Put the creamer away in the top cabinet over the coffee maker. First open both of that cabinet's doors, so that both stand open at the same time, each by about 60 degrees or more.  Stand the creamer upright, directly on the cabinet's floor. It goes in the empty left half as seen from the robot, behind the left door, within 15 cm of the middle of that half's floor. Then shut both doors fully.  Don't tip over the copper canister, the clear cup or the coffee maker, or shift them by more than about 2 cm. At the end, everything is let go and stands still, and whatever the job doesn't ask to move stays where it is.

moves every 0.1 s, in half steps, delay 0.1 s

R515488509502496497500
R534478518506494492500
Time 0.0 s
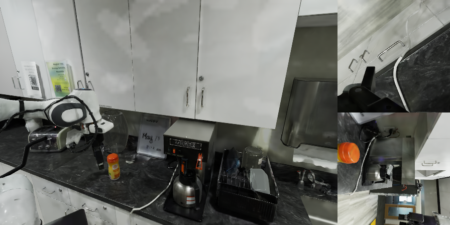C518 R422618417507600501452503588088e337546327

R564458534508486486500
R590442544512480481500
R614428552513474480500
R627420557513472480500
R635416558513470480500
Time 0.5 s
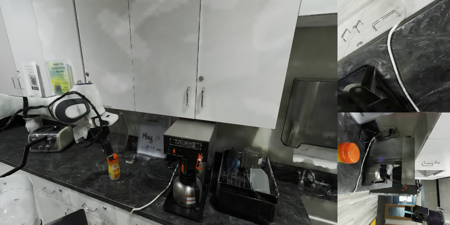C518 R433610424517598510445501583088e341543329

R637414558515470481500
R637410555516470479500
R638408550518472476500
R634402545521474476500
R630398541524474473500
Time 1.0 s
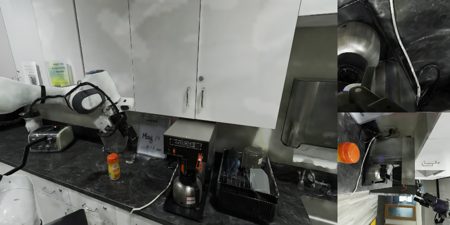C518 R457594434527593526432499573088e351537335

R624394539528476474500
R615390540532478472500
R609386538536482470500
R607382534539484469500
R602382531540486468500
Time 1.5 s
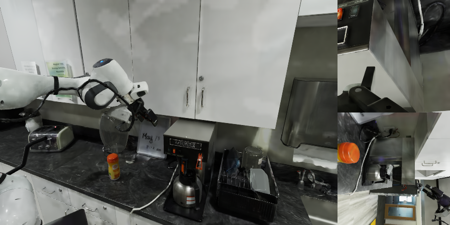C518 R480573439540579547424500565088e360534336

R601382527543488467500
R593392526540492468500
R588400527539496469500
R565430527528496476500
R545454527517496485500
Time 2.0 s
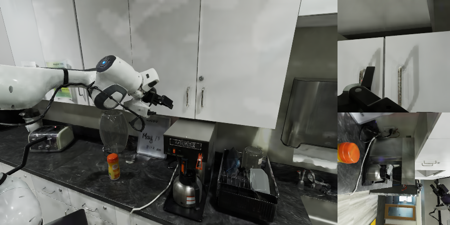C518 R497553442552554566422499562088e368533335

R530472523509496489500
R524478521506498492500
R523480520506498492500
R522480517506498492500
R519484515505498494500
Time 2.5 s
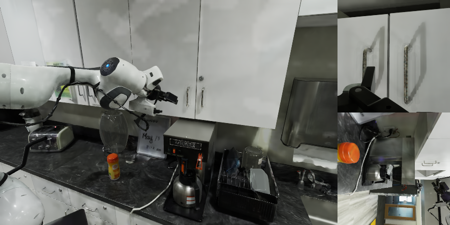C518 R501549445554548569422499562088e372532335

R514488511504498495500
R511490509
R507490508
R507490508
R505490506
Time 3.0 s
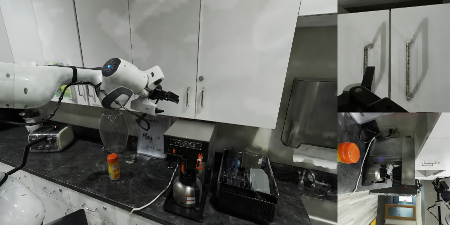C518 R503548446555547569422499562088e374532336

R506492505
R505496504
R503498502
hold
hold
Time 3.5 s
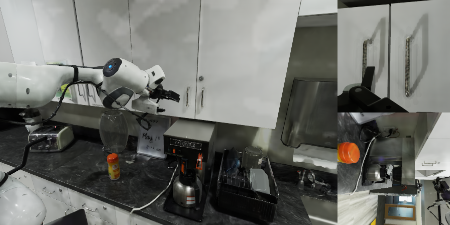C518 R504547447555545570421500562088e375532337

hold
hold
R514508518498500503460
R531514539495500504460
R548520559492500507460
R561526572490500507469
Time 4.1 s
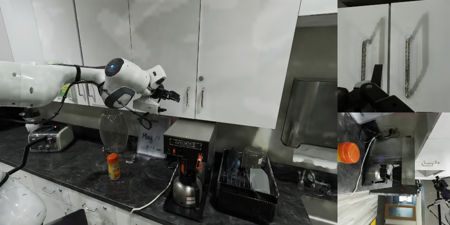C518 R505548449555546570421500562070e377531339

R566526578488500509478
R568524580490500510487
R566518576491500508500
R557514564492500507500
R550510553492500507500
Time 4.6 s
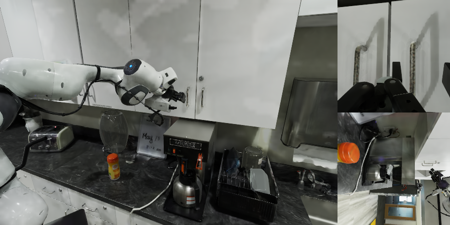C518 R516552463554551567422500562043e386530354

R542508544495498506500
R530504530495498506500
R525504524496498505500
R520504520496498505500
R517506518498498506500
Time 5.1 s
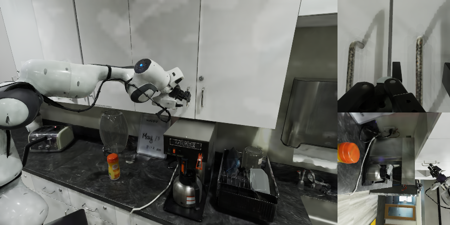C518 R522553470554552566422501562043e392531365

R511508511498498506500
R511508509498498506500
R511508509495498506500
R511506509495498506500
R513506510498498506500
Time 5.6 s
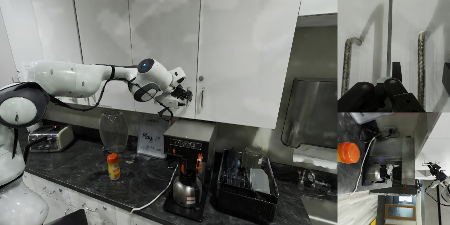C518 R525553474553552566422501562043e394532369

R511508506498500506500
R509510502498500506500
R504510498498500506500
R502508494498500506500
R500508493498500506500
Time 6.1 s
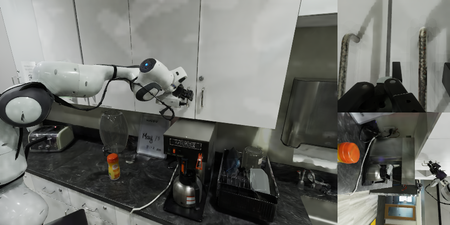C518 R526553476554552566422502562043e395533371

R500508493498500506500
R500508493498500506500
R502506494
R501504496
hold
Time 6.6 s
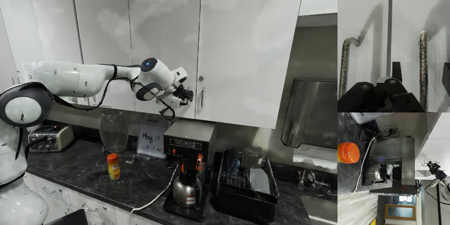C518 R526554475552554566421501561043e395533371

hold
hold
hold
hold
R500500500500500500460
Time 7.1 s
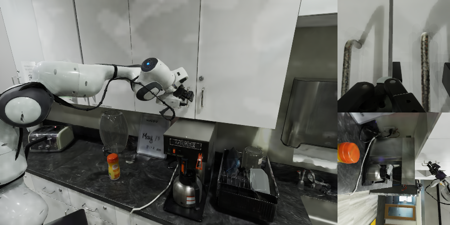C518 R526554475552554566421500562043e395533371

R500500500500500500460
R500500500500500500460
R500500500500500500469
R500500500500500500478
R501500498500500500487
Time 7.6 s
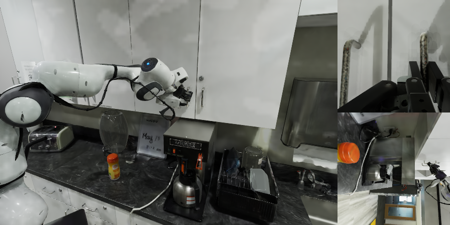C518 R526554475552554566421500562011e395533371

R504500495498500499491
R504500495498500499491
R504500495498500499491
R504500495
R504500495
R504500495
R504500495
R495502484
R486504472498502499491
R470506447497504500491
R454506422499508502491
R452506421500506503491
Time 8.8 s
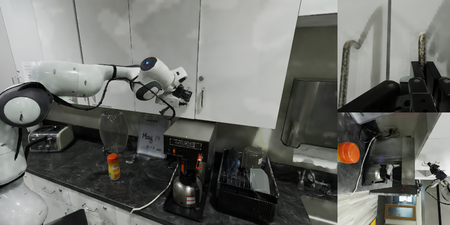C518 R525554474552556565422501562009e394532369

R443506411502508501491
R435504404502508501491
R428504400503510500491
R418504399503508500491
R413504400503508500491
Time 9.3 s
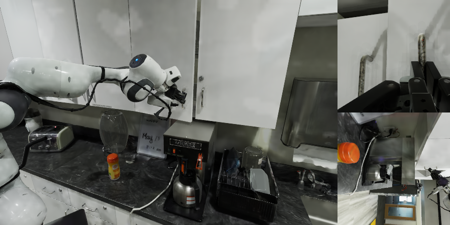C518 R517554462554559561425500566009e387530357

R410504401504508498491
R403504406504510498491
R400504410504510498491
R397504414502508497491
R394504418501508498491
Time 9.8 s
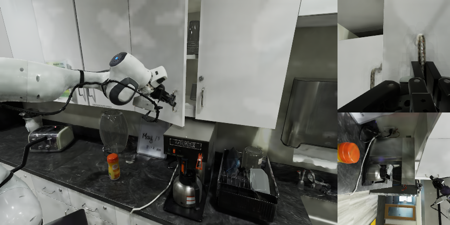C518 R504554448556560557429500570009e374530344

R390504423501508498491
R388502426502508501491
R381502431502508501491
R380502436502506501491
R377502441501506498491
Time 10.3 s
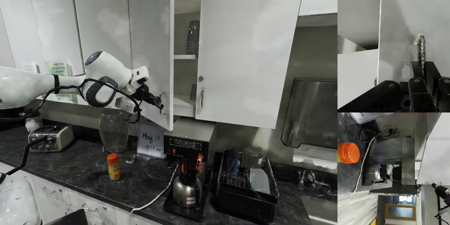C518 R489554438559561553433500574009e359535334

R375502447501506498491
R373502453501508498491
R372502457501508498491
R371502464503506500491
R372502470503506500491
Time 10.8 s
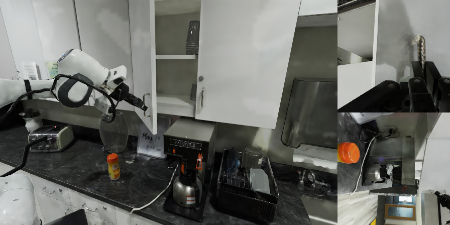C518 R473554431561563549437500577009e344542328

R373502475503506500491
R402502483
R403500489502504497491
R402500493502504497491
R394500494504504498491
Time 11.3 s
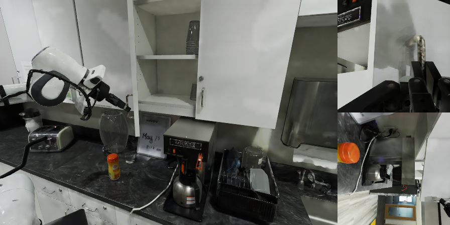C518 R455554427562564545441501581009e331552322

R411500497
R414500500504502498491
R420500502
R424500504506500499491
R430500506
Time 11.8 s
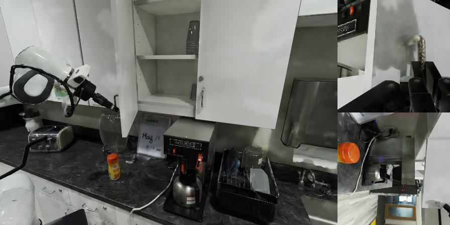C518 R442554426564565541445502583009e324560320

R438500505506498499491
R442500506506498499491
R448500505506496499491
R451500508506496499491
R452500506504494501491
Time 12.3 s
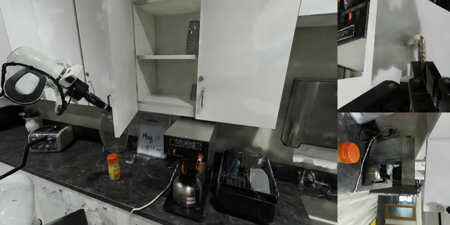C518 R436554427565565539447502585009e322563320

R454500507504494501491
R454500507504494501491
R457500507504494501491
R462500506506494502491
R465500506506492502491
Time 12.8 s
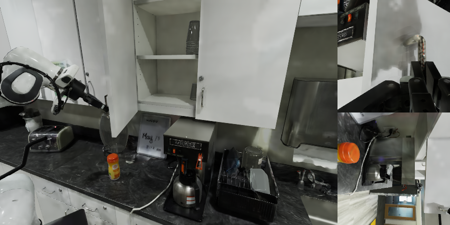C518 R433554427566565538448502586009e320565319

R468500506504492501491
R471500505504492501491
R471500505504492501491
R474500505504492501491
R479500504503494500491
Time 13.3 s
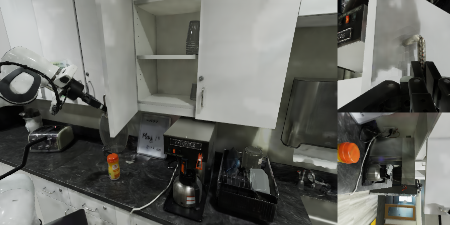C518 R431554427565565539448501585009e320566319

R488500503503494500491
R494500501
hold
R506500499
R507500498
